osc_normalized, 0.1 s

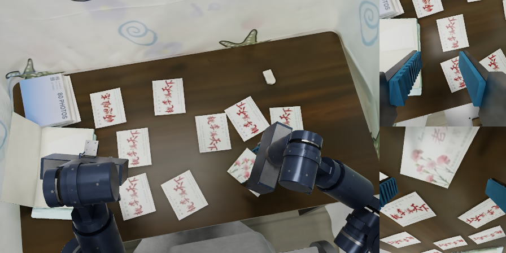R 305 -173 81, 9 22 -97, -86 50 4, 92. L 354 192 228, 36 -10 -93, -26 -97 0, 37. Camera 82 31 1211, 31 -6 -95, -18 -98 0

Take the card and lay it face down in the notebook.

[-0.007, -0.027, -0.019, -0.058, 0.013, -0.095, -1.00, 0.000, 0.000, 0.000, 0.000, 0.000, 0.000, 0.21]
